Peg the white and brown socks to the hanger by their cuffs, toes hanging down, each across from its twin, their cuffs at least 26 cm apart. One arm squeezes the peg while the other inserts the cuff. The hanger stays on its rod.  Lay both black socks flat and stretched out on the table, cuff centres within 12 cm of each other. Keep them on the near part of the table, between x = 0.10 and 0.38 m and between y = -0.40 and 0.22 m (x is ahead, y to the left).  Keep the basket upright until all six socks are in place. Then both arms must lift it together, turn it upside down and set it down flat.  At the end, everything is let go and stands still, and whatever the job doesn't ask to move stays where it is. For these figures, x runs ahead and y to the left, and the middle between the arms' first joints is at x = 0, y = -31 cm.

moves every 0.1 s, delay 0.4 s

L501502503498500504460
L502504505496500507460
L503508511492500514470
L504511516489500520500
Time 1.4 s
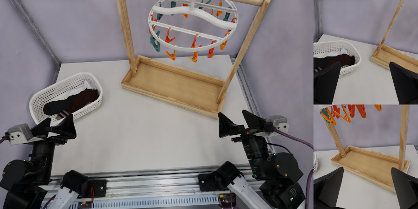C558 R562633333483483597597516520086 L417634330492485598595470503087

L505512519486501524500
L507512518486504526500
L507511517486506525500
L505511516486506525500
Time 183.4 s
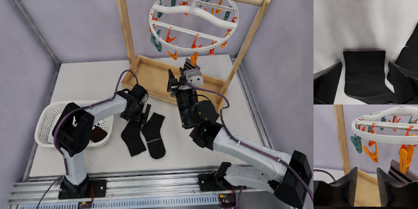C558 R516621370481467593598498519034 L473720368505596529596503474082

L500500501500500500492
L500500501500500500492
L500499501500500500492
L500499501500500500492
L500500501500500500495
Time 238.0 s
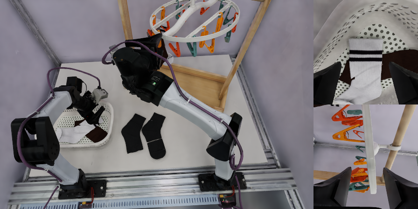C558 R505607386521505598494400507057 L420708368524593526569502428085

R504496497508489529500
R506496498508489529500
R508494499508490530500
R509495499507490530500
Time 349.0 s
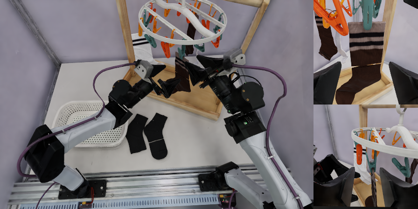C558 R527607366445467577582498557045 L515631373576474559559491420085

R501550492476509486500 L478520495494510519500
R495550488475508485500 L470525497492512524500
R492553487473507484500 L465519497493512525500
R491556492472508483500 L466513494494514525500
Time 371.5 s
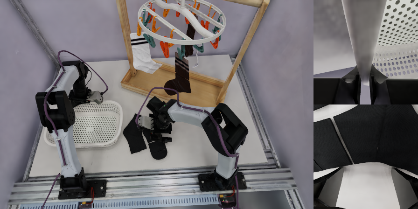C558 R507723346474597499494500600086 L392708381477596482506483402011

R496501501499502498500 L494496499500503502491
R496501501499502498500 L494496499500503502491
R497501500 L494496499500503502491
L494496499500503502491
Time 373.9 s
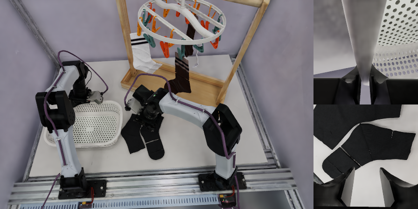C558 R492705350471595509536502593045 L392708381477596482506483402011

R475488512499531505500 L494496499500503502491
R474490513500531505500 L494496499500503502491
R472492515500531505500 L494496499500503502491
R472493516500531505500 L494496499500503502491
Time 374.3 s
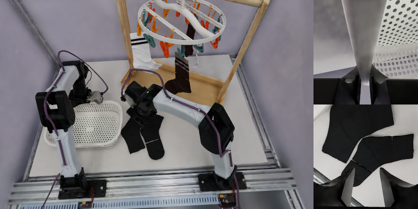C558 R483700352470594516563507578045 L392708381477596482506483402011

R471495518500531505500 L494496499500503502491
R472496518501531505500 L494496499500503502491
R474496518501529505500 L495496499500503502491
R479497515501526504500 L495496499500503502491
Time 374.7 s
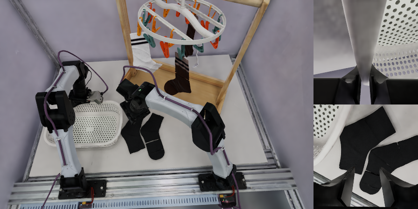C558 R474698354471593522581511558045 L392708381477596482506483402011

R483496513501523504500 L495496498500502502491
R491496510501517502500 L495496498
R494496509502514502500 L495496498
R494496509502512501500 L495496498
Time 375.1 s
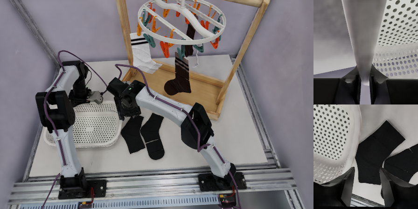C558 R463697359474592529593516534045 L392708381477596482505483402011

R493496509502511501500 L495496498
R492497509502510501500 L495496498
R494498508502509501500 L495496498
R496498507502509500500 L495497498
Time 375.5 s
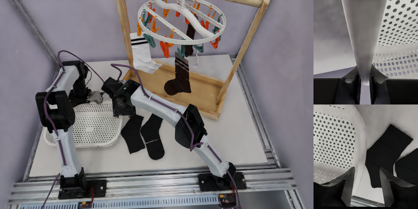C558 R459697360476592532596518519045 L392708381477596483505483402011

R496497508502509501500 L495496498
R498496507502506500500 L495496498
R501498505502504499500 L495496498
R503498504502503499500 L495496498
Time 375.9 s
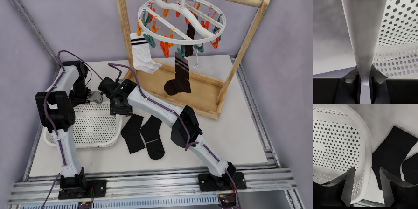C558 R455697362477591534597520511045 L392708381477596483505483402011

R503498504503502499500 L495496498
R502497504503501499500 L495496498
R502497504503501499500 L495496498
R502497504 L495496498
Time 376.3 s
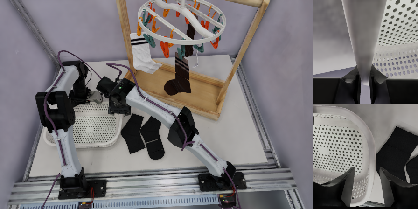C558 R454697363478591535598521506045 L392708381477596483505483402011

R501497503 L495496498
R501497502 L495496498
R500497501 L495496498
R500498501 L495496498
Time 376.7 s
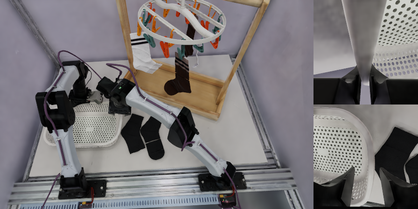C558 R454697363480591536598520505045 L392708381477596483505483402011

R499498500 L495496498
R499498500 L495496498
R499498500 L495496498
R499498500 L495496498
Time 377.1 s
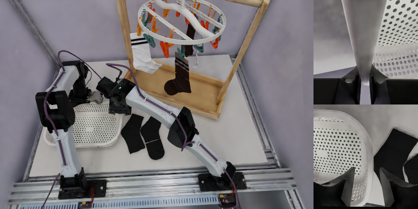C558 R455697364480591537598519504045 L392708381477596483505483402011

R499498500 L495496498
R499498500 L495496498
R499498500 L495496498
R499498500 L495496498
R499498500 L495497498
L495496498
L495496498
L495496498
L495496498
L495496498
R498508499499500500500 L495496498
R497517498499501499500 L495496498
R496526499498501498500 L495496498
R497530498498501498500 L495496498
R496528499498502498500 L495496498
R498529500498502498500 L495496498
R498523501 L495496498
R499525502 L495496498
R500525501498501498500 L495496498
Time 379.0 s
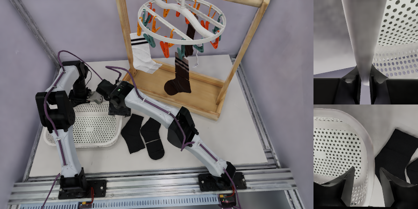C558 R454700363481591537598519505045 L392708381477596483505483402011

R500523501 L495496498
R501524501498501498500 L495496498
R502525501498501497500 L495496498
R502522501498501498500 L495496498
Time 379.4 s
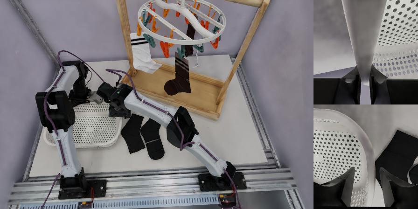C558 R453705364481591536598519504045 L392708381477596483505483402011

R502519501498501498500 L495496498
R504520500498501497500 L495496498
R504517500498501497500 L495496498
R504516499498501497500 L495496498
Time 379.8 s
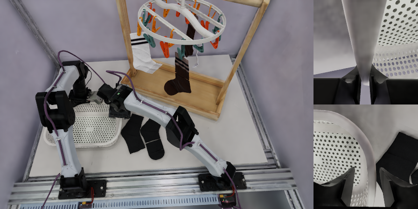C558 R452707364480591537598520504045 L392708381477596483505483402011

R505516499497501497500 L495496498
R504516499498501497500 L495496498
R503513500498501497500 L495496498
R503511500498501498500 L495496498
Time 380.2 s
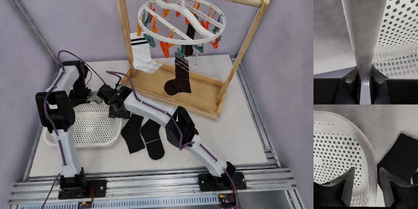C558 R452708364480591537598520504045 L392708381477596483505483402011

R502506501 L495496498
L495496498
R500495500 L495496498
R500495500 L495496498
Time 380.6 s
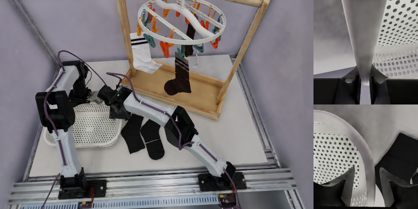C558 R452711364482592536598518504045 L392708381477596483505483402011

R500495500 L495496498
R500495500 L495496498
R500496500 L495496498
R499495500 L495496498
R499495501 L495496498
R499495501 L495496498
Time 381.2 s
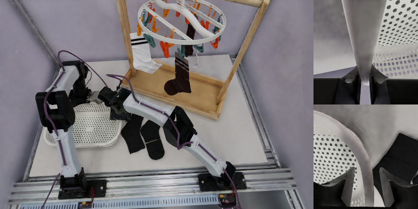C558 R453713364483592535599517503045 L392708381477596483505483402011

R499496500 L495496498
R499497500 L495496498
R499498500 L495496498
R499498500 L495496498
R499498500 L495496498
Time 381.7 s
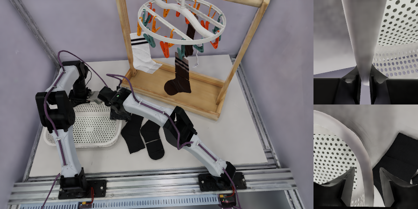C558 R453713364483592535599517503045 L392708381477596483505483402011

R499498500 L495496498
R500498500500500500463 L495496498
R500499500500500500463 L495496498
R500499500500500500473 L495496498
L495496498
L495496498
L495496498
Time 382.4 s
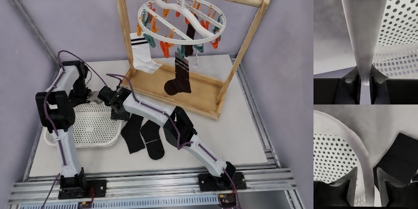C558 R453713364483592535599517503035 L392708381477596483505483402011

R500500501501500500506 L495496498
L495496498
L495496498
L495496498
L495497498
L495496498
L495496498
L495496498
R500492502 L496488499
R500484503 L496479500
R502473505505501500500 L499463505507502502491
R505464508509501500500 L502449507512503502491
R507463511513502499500 L504442509518502502491
R510456513516502499500 L505432511523503502491
R512452517518503499500 L508425515528503501491
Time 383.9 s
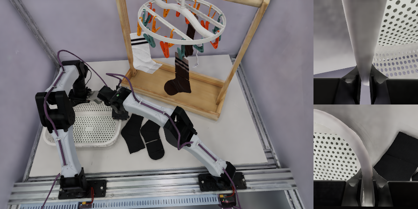C558 R453711364483592535598517503011 L392707382478596484503484401011

R513454519519503499500 L511426517529504501491
R513460521518503498500 L510434518528504500491
R512466523518503497500 L510442517526504500491
R511468525518503497500 L509446519526504499491
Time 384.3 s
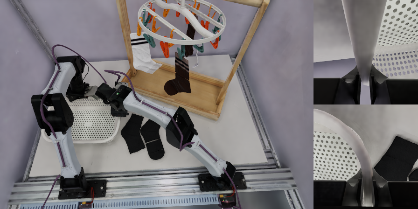C558 R453703367483588544598517505011 L393697386477597497502497400011

R510468527519503497500 L509446520527504499491
R510467529519503497500 L509444521528504498491
R510466531520503497500 L509443522530505498491
R509466533520503497500 L509444524531505498491
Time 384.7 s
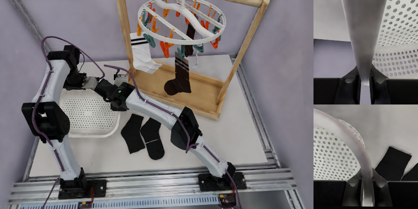C558 R455693372483580558598516506011 L395681392477595521499521402011

R508466535520504497500 L508444525531505497491
R507466537520504498500 L507445526532505497491
R505466538521504498500 L506446526532506496491
R503467538521504498500 L504447525533506496491
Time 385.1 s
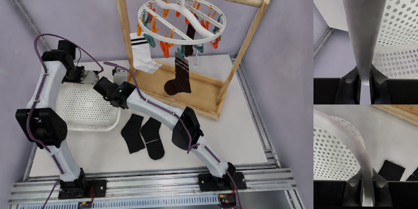C558 R455687379486571569599513508011 L396672398478589541497541409011

R499468539522504499500 L502447525534506497491
R496471539522504499500 L499450524534506497491
R494474539522504499500 L497451524534505498491
R491477540523505500500 L495454523534505498491
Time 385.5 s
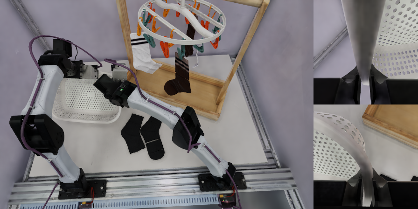C558 R457682387489560579599508508011 L398664404482578560496560420011

R490477539523505501500 L495454522534506498491
R490477537523505501500 L495453520535506498491
R491477535523505502500 L496453517536506498490
R492478533523505502500 L497454514536506498490
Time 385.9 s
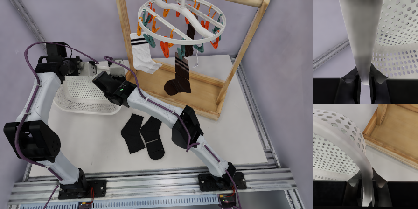C558 R457678395492548588600501508011 L397659410486562577497577437011

R493479531523505502500 L498456512536506498490
R493480528524505503500 L498458508536507498490
R493480526524505503500 L498459505537507498490
R492481521524505503500 L497460501537507498490
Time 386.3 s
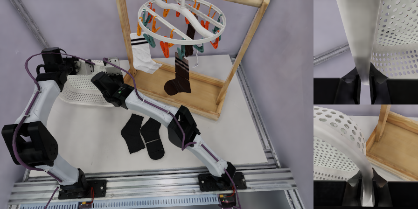C558 R454676403495533594600495507011 L394657415490544589499590456011

R491480518524506504500 L496460498538507499490
R492483513524506504500 L497464495537508499490
R492487509523506504500 L497470493537509498490
R492489504522506503500 L497475489537509498490
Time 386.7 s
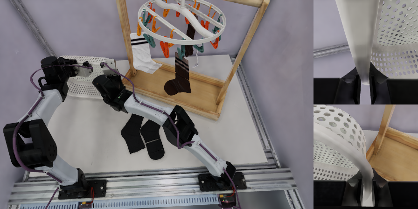C558 R452677409497518598599488505011 L391657417491523597504597478011

R492489500522506504500 L496475484537509498490
R491486496519505505500 L496471482533508499490
R492482494516503507500 L497464481530507501490
R496482495512502507500 L501465484523507502490
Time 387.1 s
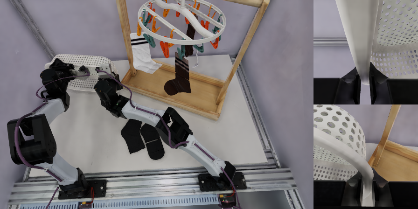C558 R449678412500501600599483500011 L386659417492500600508600501011

R499484497509501508500 L505467487518506503490
R500489500507501509500 L506474489515505503490
R500496500506500509500 L506482491512504503490
R499497501506500508500 L505485492510504503490
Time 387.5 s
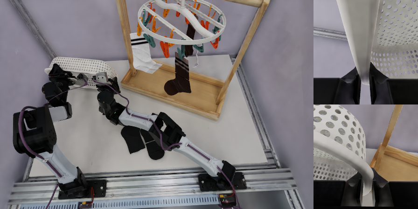C558 R446681411503488599598480495012 L383663414494481598511597519011

R499499501505499508500 L505488492508503503490
R499499501505499508500 L505487492508503503490
R499499501505499508500 L504487493508503503490
R499499501505499508500 L505487493508503503490
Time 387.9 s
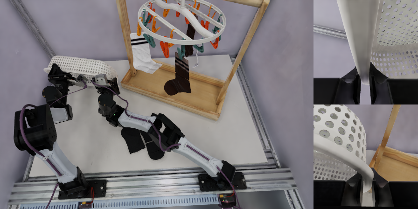C558 R446681410504486599598480493012 L383661413496474597511596526011

R499501502505499508500 L504489493507503503490
R499500502505499508500 L504489493507503503490
R498499501505498508500 L504489494507503503490
R498500502504498508500 L504489494506503503490
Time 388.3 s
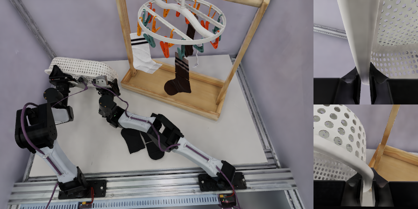C558 R446683410505485599598480492012 L383664413496473596512596527011

R498500502504498507500 L504490494505503503490
R498499502504498507500 L503490494505503503490
R498499502504498507500 L503490495505503503490
R498498502504498507500 L503490495504503503490
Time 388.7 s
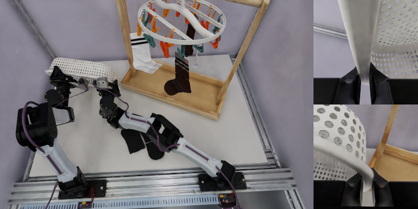C558 R446685410505485599598481492012 L383665413497471596511595529011

R498498502504498507500 L503489495504503502490
R499497501504499507500 L503489495504503502490
R499496501503499507500 L503490495504502502490
R499495501503499506500 L502490496503502501490
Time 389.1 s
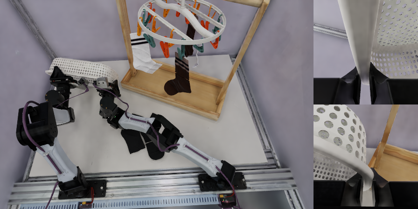C558 R446685410505484599598481492012 L383665413497470595511595530011

R499494502502499504500 L501491496503502500490
R499493501502499504500 L501491497503502500490
R499493501501499503500 L501491498
R500494501501499503500 L502492499
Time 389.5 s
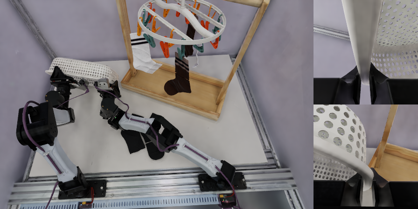C558 R446686410506483598598484492012 L384664412498469595509595531011

R500494501501500503500 L502493499
R500495501 L502493499
R500494501 L502494499
R500496501 L502495500
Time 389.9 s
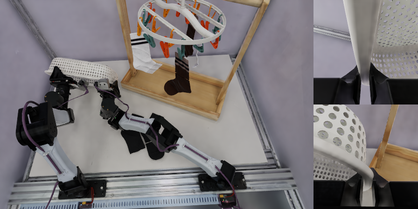C558 R446686410505483598599485492012 L384664412499469595509595531011

R501497501 L502496500
L502497500
L502498501
L502499501
